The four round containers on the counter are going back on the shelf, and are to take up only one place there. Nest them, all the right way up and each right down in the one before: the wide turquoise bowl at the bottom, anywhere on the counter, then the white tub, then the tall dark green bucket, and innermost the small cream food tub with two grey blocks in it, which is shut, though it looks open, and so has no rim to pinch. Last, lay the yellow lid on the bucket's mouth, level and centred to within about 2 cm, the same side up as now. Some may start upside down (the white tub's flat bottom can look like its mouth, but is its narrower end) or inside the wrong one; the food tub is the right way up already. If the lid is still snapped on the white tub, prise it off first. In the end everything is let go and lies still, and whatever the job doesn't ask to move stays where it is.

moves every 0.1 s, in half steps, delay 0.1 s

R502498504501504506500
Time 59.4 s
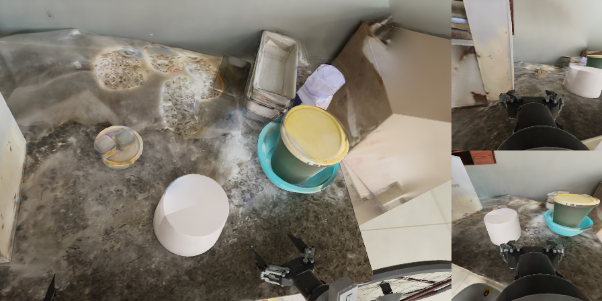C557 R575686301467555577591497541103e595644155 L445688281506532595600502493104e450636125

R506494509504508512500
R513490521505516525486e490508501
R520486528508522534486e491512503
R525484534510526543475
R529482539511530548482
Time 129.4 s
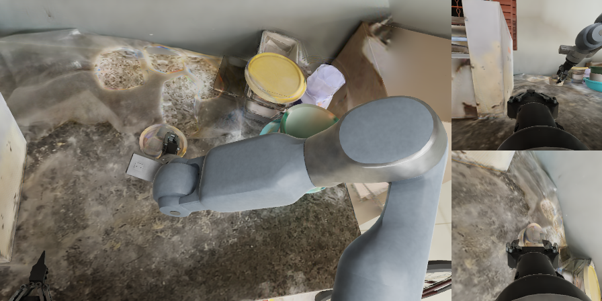C557 R507686358487576564523439576080e576563296 L452680287497513599600504502000e444643129

R595412542487512498490
R596412543488512499490
R598414541487512501490e533430433
R599414540487512501490e514430432
R598410541488512499490
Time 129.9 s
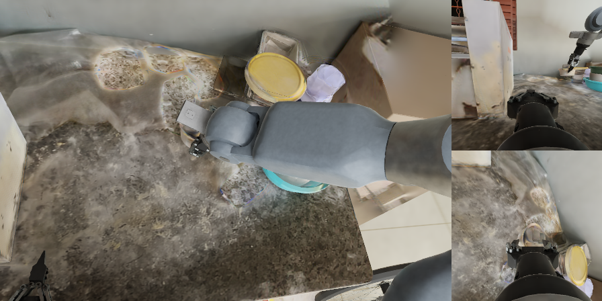C557 R531666366493584553530451582080e586545281 L452680287497513599600504502000e444643129

R599412540490514501490
R603416537490516501490
R603418533490514501490e487460458
R607422531490514501490e477460463
R613422530491514499490
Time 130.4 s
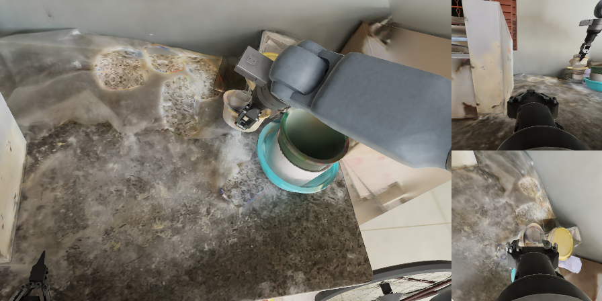C557 R555646372498590543539461583080e589536270 L452680287497513599600504502000e444643129

R617434523490514501490
R619442517492516502490
R622456512493516503490e502494489
R621466506495514504490e504498493
R617476501496512502490
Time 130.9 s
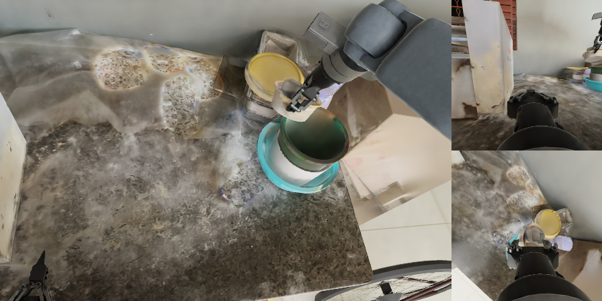C557 R584634374501594535550470581080e590533265 L452680287497513599600504502000e444643129

R609482499498512503490
R589490497498510503490
R570492499499508502490
R544494498
R530498498499504502490e494500506
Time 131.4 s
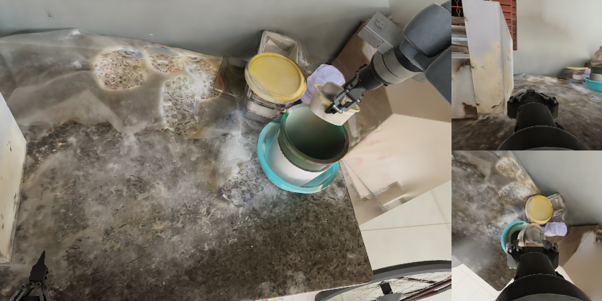C557 R604632374501594533556472578080e594535265 L452680287497513599600504502000e444643129

R513500499e488498507
R506498502
hold
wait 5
R498508499496500499490
R495518497491500499490
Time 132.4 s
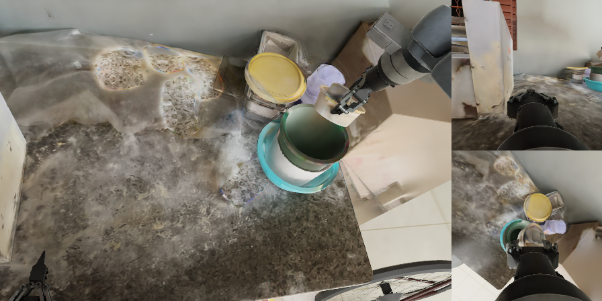C557 R606632373501595532557474578080e593536267 L452680287497513599600504502000e444643129

R492538494485502497490
R488552492479502496490
R488566492481502497490
R493572496485502497490
R499582494491502499490e489530538
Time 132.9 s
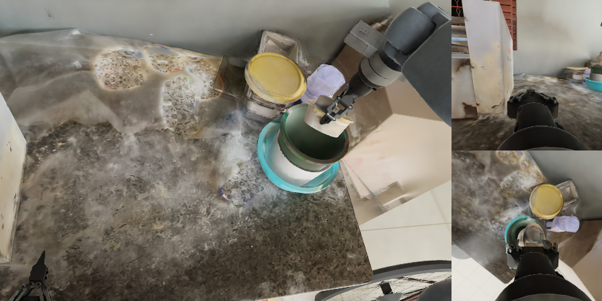C557 R603648372503599517558484580080e589542277 L452680287497513599600504502000e444643129

R499586497e496530531
R504590493
R503594492
R503592492
R503590492
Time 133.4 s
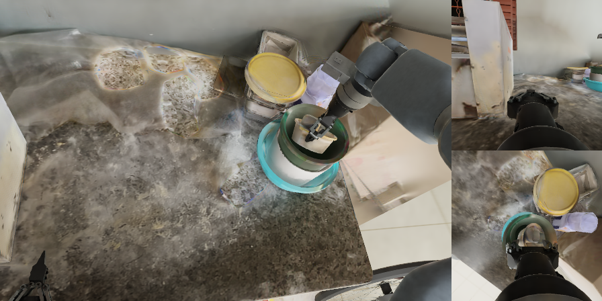C557 R604669372504599516558484580080e589550284 L452680287497513599600504502000e444643129

R500578493
R500568493
R501548496
R502538497
R503524499
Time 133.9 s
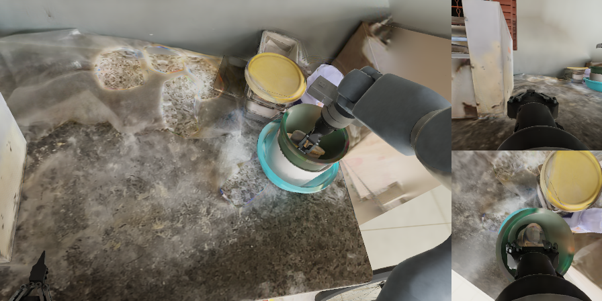C557 R604683370504599515558485580080e591556288 L452680287497513599600504502000e444643129

R503518499
R502508501
R502504501
R502500501500500500515
R502500501500500500515
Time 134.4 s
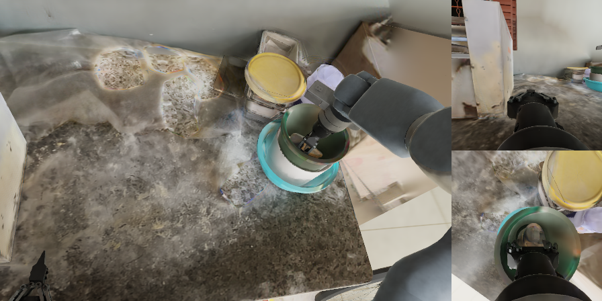C557 R604684370504599515558485580080e591557288 L452680287497513599600504502000e444643129

R503500499500500500514
R499502497500500500505
hold
hold
hold
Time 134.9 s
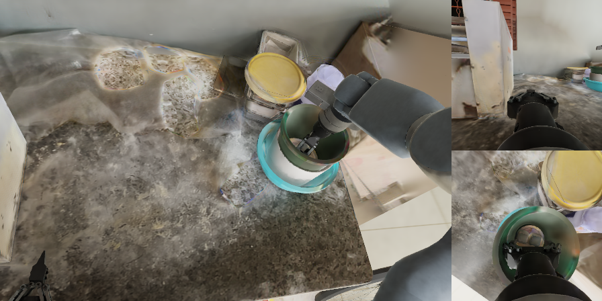C557 R604684371504599516558485580094e591557288 L452680287497513599600504502000e444643129

R498498499
hold
R500486500
R500474500
R501454503
R499442504
R498422506
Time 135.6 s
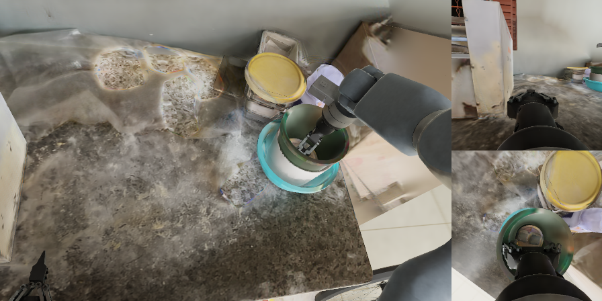C557 R604675370503599515558486580094e590552285 L452680287497513599600504502000e444643129

R500410507
R499404509
R501406510
R502428508
R504450508
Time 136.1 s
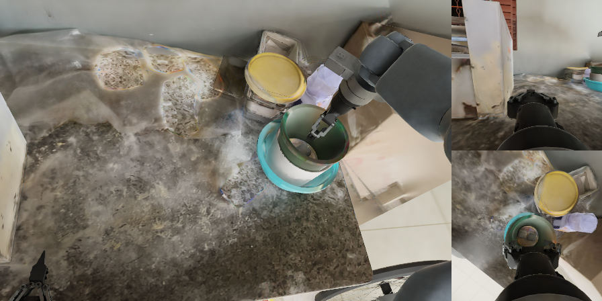C557 R603655371503599515558486580094e588545281 L452680287497513599600504502000e444643129

R503478502
R503490502e487494501
R503496502e488498504
R503498502
hold
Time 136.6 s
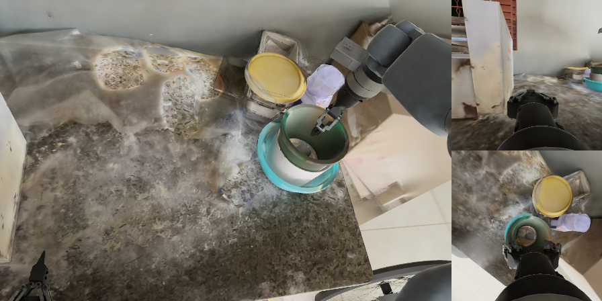C557 R603653371504599515558485580094e586542279 L452680287497513599600504502000e444643129

hold
R493498507506500499500
R483496511509498497500
R462492518518496495490
R447490525526494493490
R433490525533490491483
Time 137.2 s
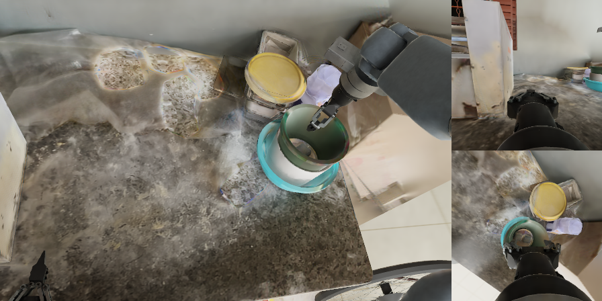C557 R598651376507595529556472578086e585539276 L452680287497513599600504502000e444643129

R428492524538490490488e483464467
R426500520538490490484e482472476
R436506517535490487489
R445514514535490487484
R451516515536490486489
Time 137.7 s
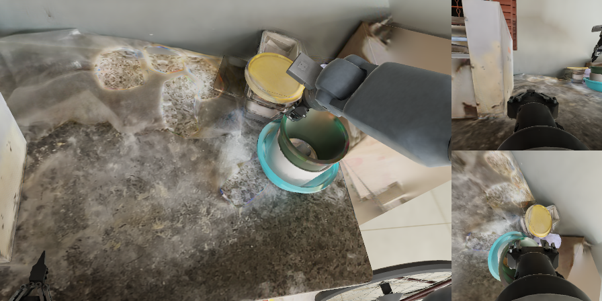C557 R583649385514577563544439565064e582535273 L452680287497513599600504502000e444643129

R458530508534490485485
R464538507533490483490
R473546504534490482487
R475546505535490480492e492562567
R480552501536490478492e489582577
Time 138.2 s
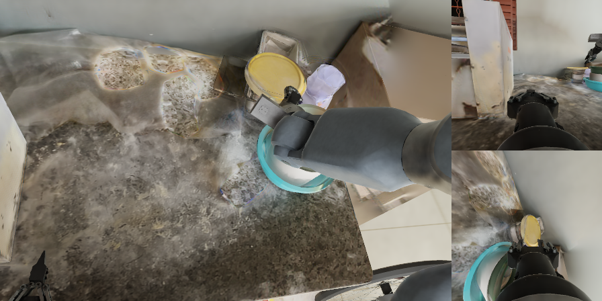C557 R576655389518547586527413542044e578544283 L452680287497513599600504502000e444643129

R483552503539490478500
R492556502537492474500
R493552507538490472500
R499542509534490477500e488620557
R506538506528494480500e502610540
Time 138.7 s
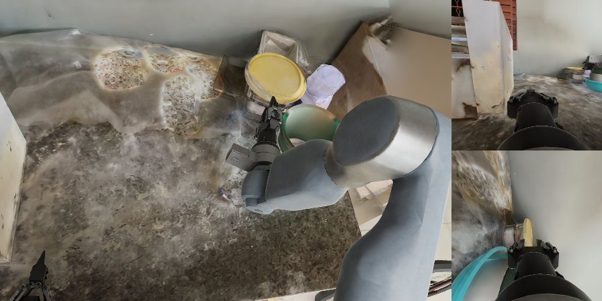C557 R574667391516507598503400507040e573569300 L452680287497513599600504502000e444643129

R510522507519498486500
R505514503511498491500
R502502504506498494500
hold
hold
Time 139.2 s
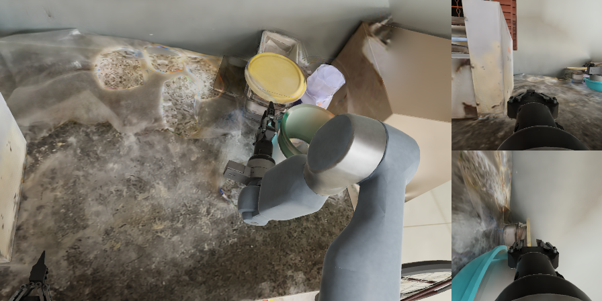C557 R575669392515499599497400500040e573581304 L452680287497513599600504502000e444643129

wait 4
R500502507
R502502516
R503504531499500497500
R505506542
R507504543e517516499
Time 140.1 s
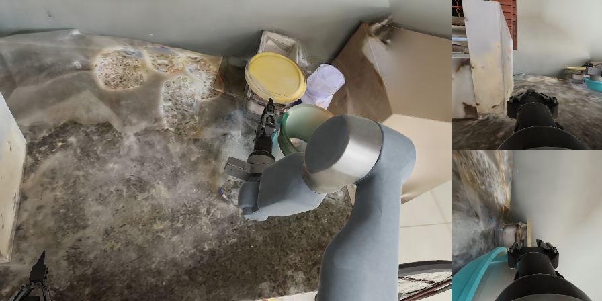C557 R575670397515500599496400500040e573582304 L452680287497513599600504502000e444643129

R508502539501500498500e523516498
R510500524
R504498515
R503500507500500500460
R503500502500500500460
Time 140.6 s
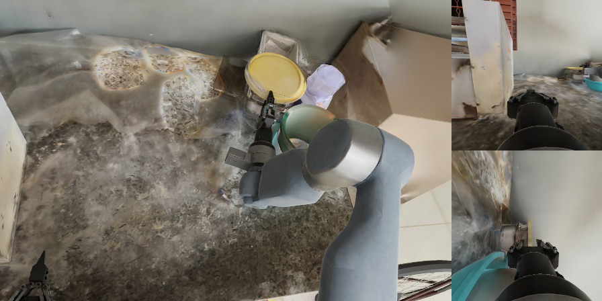C557 R576670403514499599494400499029e574584305 L452680287497513599600504502000e444643129

R503502499500500500471
R503502499500500500486
R503502499500502500486
R503502499499502502486
R501494498
R501486498
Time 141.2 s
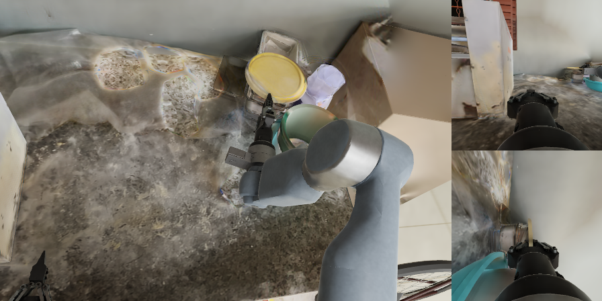C557 R576670403515499599495400500014e575583304 L452680287497513599600504502000e444643129

R498466496
R496448492498500499490e524450482
R490426479497496501490e534426470
R489414466496494502490
R497410447497490501490
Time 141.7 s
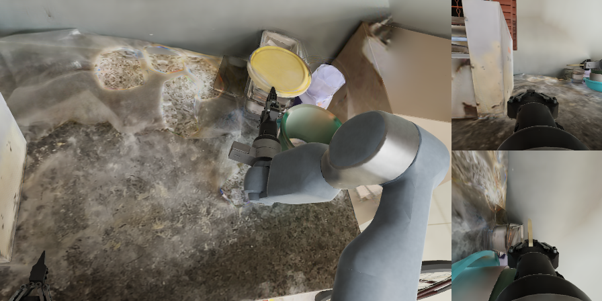C557 R575657399512501599495400502014e581571298 L452680287497513599600504502000e444643129

R506412434497486501490
R531434417497486501490e578426427
R546448410500484500490e594444421
R566480402499484502490
R567492403501484503490
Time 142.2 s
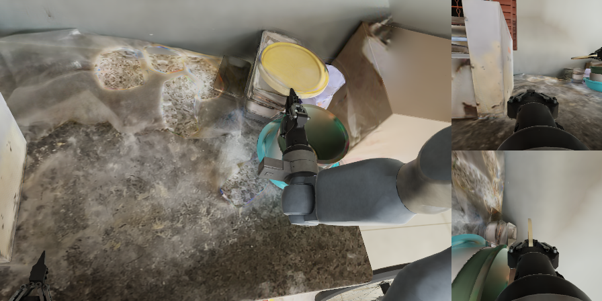C557 R582641380496501600494400501014e597555283 L452680287497513599600504502000e444643129

R575514403499486502490e591502433
R573526405498488499490e602518426
R572534411499492502490
R561534420501492503490
R551534435500494500490e564532447
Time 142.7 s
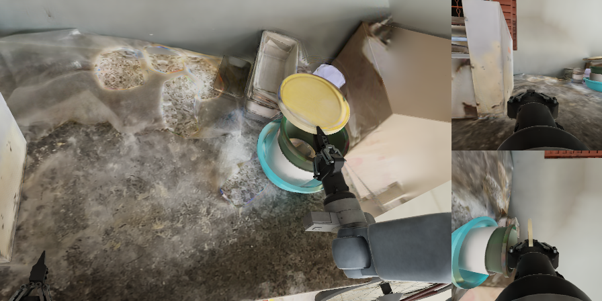C557 R599649355483502599495400501014e615557268 L452680287497513599600504502000e444643129

R544532448e568534437
R531514468502500501490
R517506482
R508500496e522510471
R503498499e521508473
